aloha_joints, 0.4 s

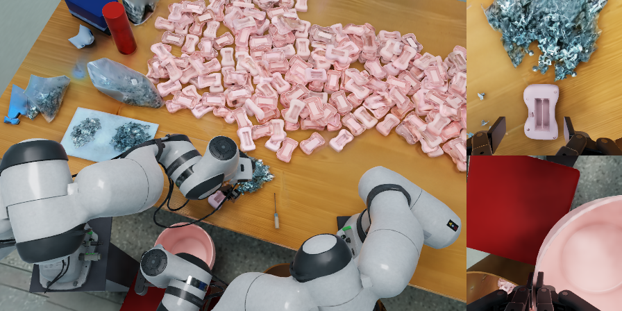R joints -40 -57 138 -101 57 131 -14, -135 129 -66, -5 -6 -100, 99 -14 -4, 7. L joints 53 -24 -130 -134 -29 144 -11, 141 -8 54, 2 3 -100, -68 -73 -4, 73. Camera -264 -29 1292, 39 -2 -92, -2 -100 1
[0.929, -0.412, -2.264, -2.340, -0.511, 2.506, -0.192, 0.82, -0.691, -1.002, 2.404, -1.767, 0.989, 2.285, -0.247, 0.08]

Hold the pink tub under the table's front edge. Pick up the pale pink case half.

[0.970, -0.494, -2.332, -2.316, -0.639, 2.549, -0.153, 0.83, -0.821, -1.035, 2.416, -1.679, 1.033, 2.287, -0.366, 0.00]
